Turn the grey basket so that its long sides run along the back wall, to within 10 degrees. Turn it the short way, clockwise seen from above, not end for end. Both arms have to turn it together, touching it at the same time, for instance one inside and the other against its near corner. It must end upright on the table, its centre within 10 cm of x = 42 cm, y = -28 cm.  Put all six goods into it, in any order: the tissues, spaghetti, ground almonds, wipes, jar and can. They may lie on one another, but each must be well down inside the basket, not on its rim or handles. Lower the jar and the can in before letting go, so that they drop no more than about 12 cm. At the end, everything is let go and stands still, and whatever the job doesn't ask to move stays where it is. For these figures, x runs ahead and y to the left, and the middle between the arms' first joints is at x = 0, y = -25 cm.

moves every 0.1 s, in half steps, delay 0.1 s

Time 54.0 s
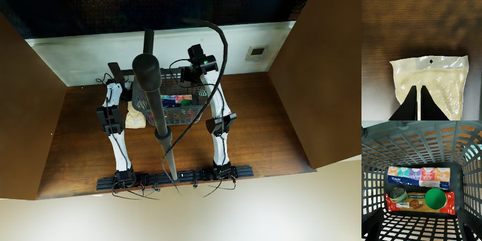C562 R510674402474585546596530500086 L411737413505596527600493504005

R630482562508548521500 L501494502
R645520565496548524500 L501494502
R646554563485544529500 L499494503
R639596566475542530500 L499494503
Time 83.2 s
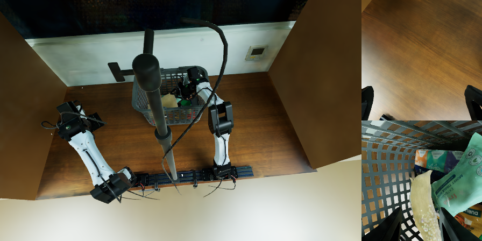C562 R487712406429567521569573498044 L385683336465583543579501562102

R565456533530500448500
R551426518524502457500
R547398495522504463500
R546384476520506464500
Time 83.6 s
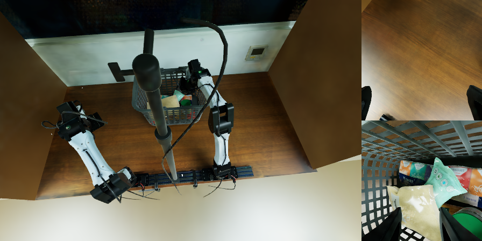C562 R496703409446579530584555506044 L385683336465583543579501562104

R567382445521510461500
R582368427528510462500
R603370406530512461500
R619374398533512462500
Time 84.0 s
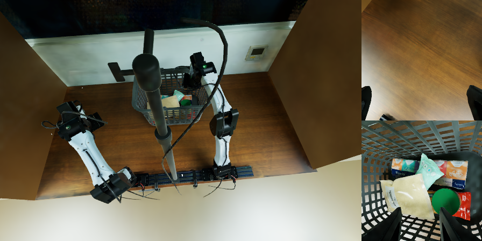C562 R506687401462585536592540504044 L385683336465583543579501562104

R637412389526514461500
R653454388516516459500
R662492390509518458500
R661512391507518459500
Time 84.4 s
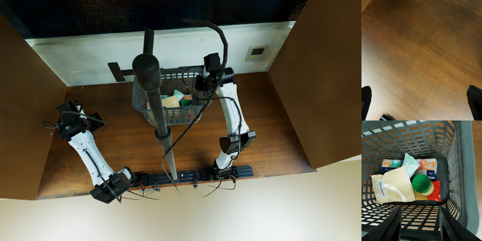C562 R526670384476583551596526502044 L385683336465583543579501562104

R656524391505516460500
R651530394503516461500
R621530415501510466500
R592528433501506470500
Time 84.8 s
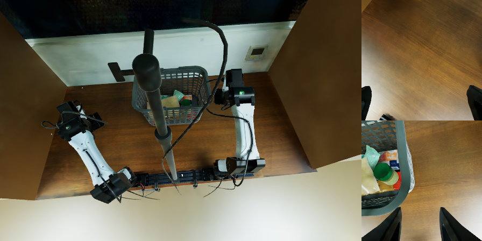C562 R550672367495583556599512490044 L385683336465583543579501562104

R552524461498500479500
R528520475497498484500
R515516486495498489500
R514514487496500491500
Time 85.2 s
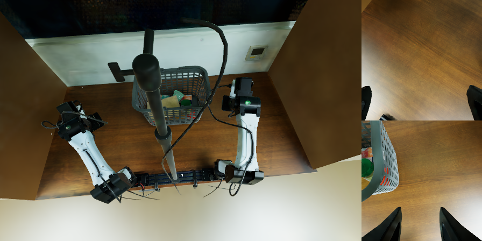C562 R558674362502582557599505489044 L385683336465583543579501562104

R512512488496500491500
R510512489497502493500
R510510489497502493500
R507506492
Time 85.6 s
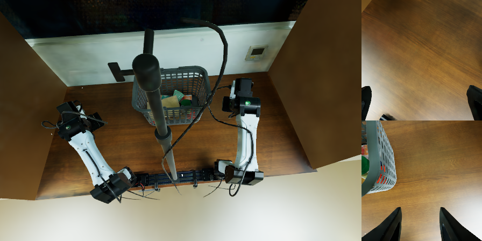C562 R559675361504583556599503489044 L385683336465583543579501562104

R505502496
hold
hold
hold
